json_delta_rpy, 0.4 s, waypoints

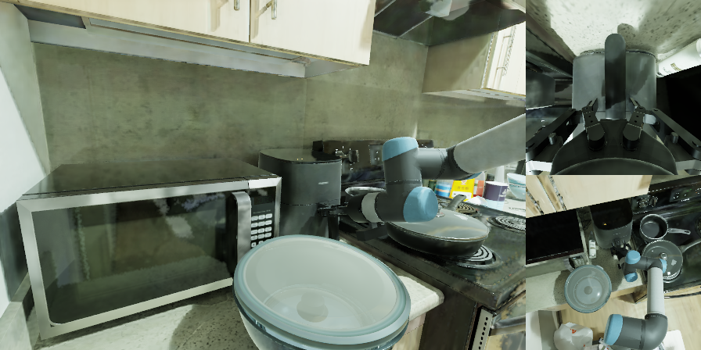R 757 -42 140, 93 7 -35, -7 100 0, 62. Camera 171 486 407, 88 -44 -21, -44 -90 3

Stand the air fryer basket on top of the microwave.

{"arm": {"position": {"x": 0.9, "y": 2.5, "z": -4.5}, "rotation": {"roll": 0.2, "pitch": -0.2, "yaw": 0.3}}}
